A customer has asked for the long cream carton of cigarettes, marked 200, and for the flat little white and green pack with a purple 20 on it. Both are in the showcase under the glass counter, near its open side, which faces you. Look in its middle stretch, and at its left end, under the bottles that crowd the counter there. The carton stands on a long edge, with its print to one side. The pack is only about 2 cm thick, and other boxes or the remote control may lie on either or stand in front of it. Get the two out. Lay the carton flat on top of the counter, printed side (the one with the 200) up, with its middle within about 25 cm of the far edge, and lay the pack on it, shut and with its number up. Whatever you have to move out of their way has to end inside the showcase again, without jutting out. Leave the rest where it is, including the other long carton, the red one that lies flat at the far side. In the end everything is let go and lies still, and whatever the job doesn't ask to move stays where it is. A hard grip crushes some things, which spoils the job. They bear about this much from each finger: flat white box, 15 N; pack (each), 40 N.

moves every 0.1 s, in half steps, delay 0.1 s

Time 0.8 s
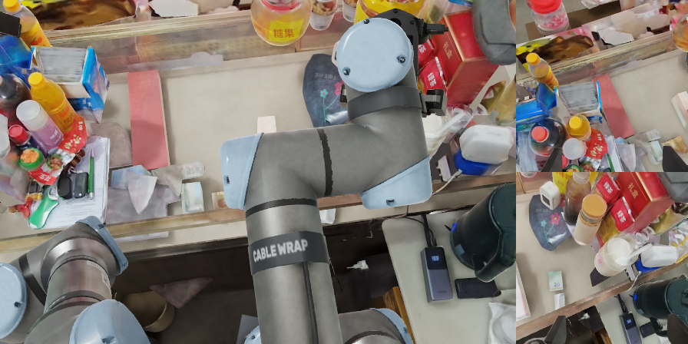C566 R561683357540588526591466475087 L398661385511588546598498480087

R662634463443508414500
R661620458440502409500
R654602455437496405500
R644582457436488403500
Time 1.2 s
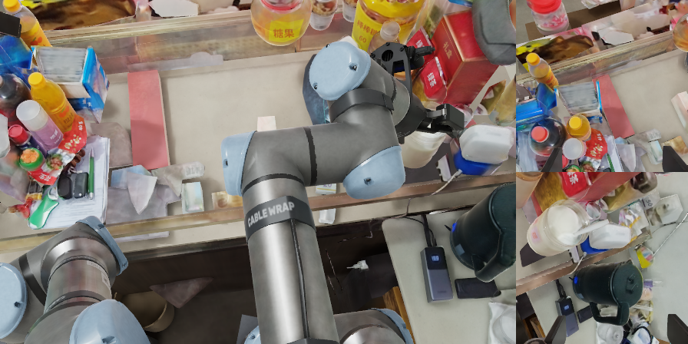C566 R581699352570571504571431485087 L398661385511588546598498480087

R629564462434480404500
R610550470435472405500
R590538481433466408500
R570532493435462414500
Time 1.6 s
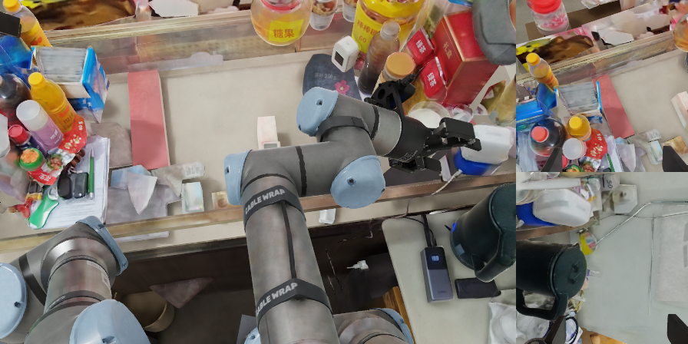C566 R597707348592538496538408512087 L398661385511588546598498480087

R550528504436456420500
R529528512439454425500
R512528520441452433500
R497530523446452440500
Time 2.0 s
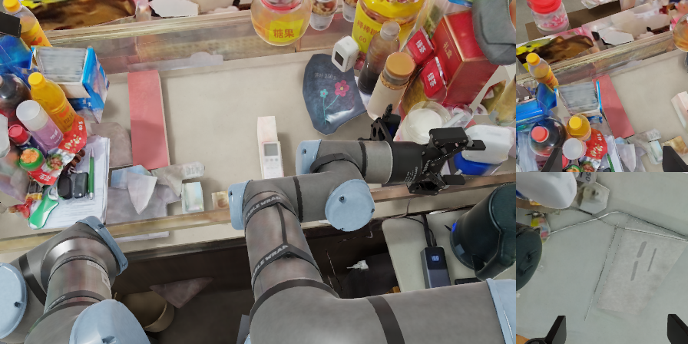C566 R603710348600505507502409540087 L398661385511588546598498480087

R487532523450454449500
R480534523456458458500
R477532519462462467500
R477530517470470474500
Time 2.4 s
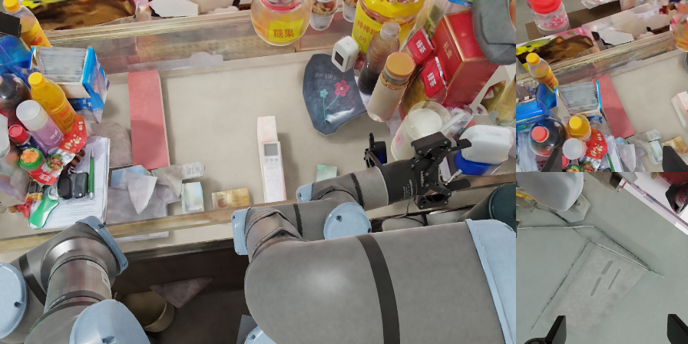C566 R601714351596488526475421556087 L398661385511588546598498480087

R482522512478478482500
R487516507485486489500
R493508504492492493500
R497504503495496497500
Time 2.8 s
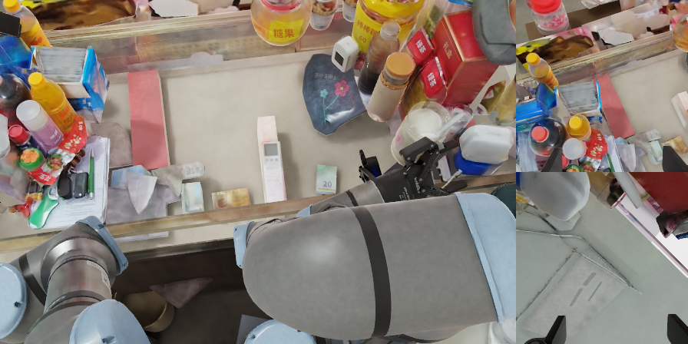C566 R599717352592484536464428560087 L398661385511588546598498480087

hold
hold
hold
hold
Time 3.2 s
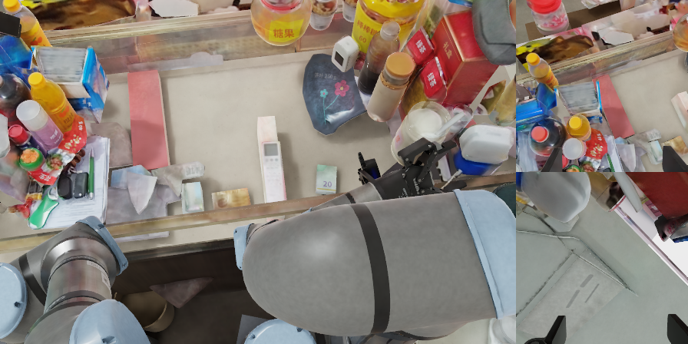C566 R599717352591484537463429560087 L398661385511588546598498480087

R500502500
R505504503497498495500
R507508505490494490500
R512516510482490483500
